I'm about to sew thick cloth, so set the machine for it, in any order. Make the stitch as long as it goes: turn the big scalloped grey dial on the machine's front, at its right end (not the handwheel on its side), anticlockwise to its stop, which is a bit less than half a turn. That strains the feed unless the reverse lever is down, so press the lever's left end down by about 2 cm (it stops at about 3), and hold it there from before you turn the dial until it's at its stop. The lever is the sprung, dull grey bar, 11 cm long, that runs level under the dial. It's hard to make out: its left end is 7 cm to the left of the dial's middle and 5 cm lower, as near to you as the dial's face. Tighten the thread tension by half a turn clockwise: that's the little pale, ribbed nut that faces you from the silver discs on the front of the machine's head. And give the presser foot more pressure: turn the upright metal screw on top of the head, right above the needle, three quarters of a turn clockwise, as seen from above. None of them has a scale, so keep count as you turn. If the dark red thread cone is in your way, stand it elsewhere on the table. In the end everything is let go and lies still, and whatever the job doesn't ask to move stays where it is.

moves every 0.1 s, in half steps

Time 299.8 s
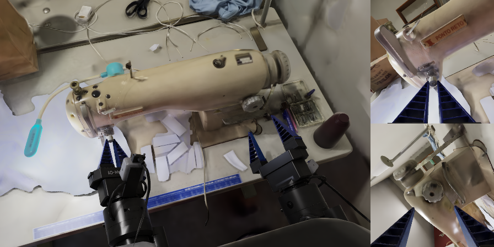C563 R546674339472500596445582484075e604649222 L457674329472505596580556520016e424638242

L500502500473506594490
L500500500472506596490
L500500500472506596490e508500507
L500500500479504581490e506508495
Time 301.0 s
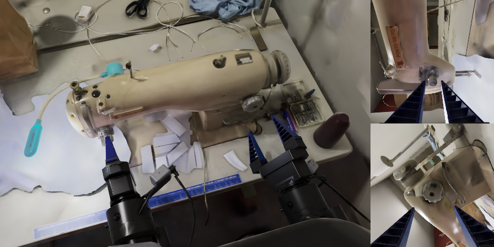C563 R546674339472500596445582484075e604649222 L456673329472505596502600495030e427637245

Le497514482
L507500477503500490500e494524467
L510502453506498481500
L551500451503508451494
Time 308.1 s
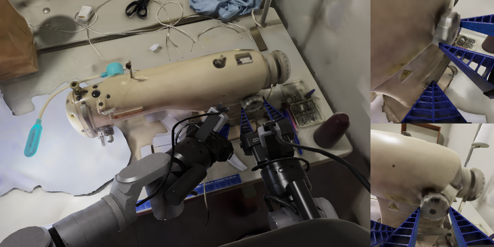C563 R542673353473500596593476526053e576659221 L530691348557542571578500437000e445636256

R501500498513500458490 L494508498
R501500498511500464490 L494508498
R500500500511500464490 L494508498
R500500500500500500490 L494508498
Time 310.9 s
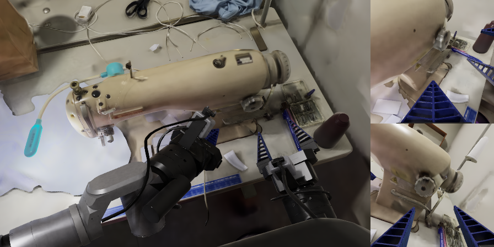C563 R552673339473499596582448523074e582653206 L521678338557543571578500437000e428630252

hold
hold
hold
hold
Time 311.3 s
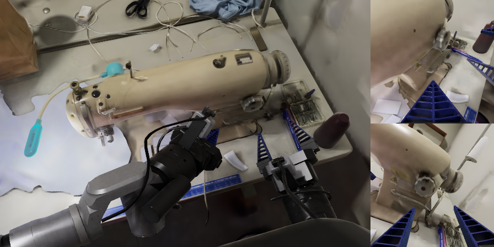C563 R552673339473499596582448523074e582653206 L521678338557543571578500437000e428630252

hold
hold
hold
hold
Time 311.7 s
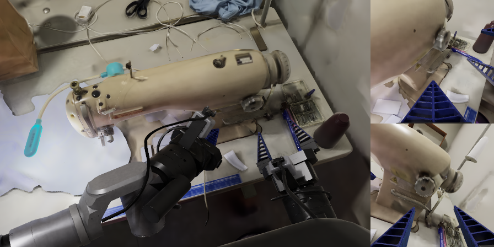C563 R552673339473499596582448523074e582653206 L521678338557543571578500437000e428630252

done
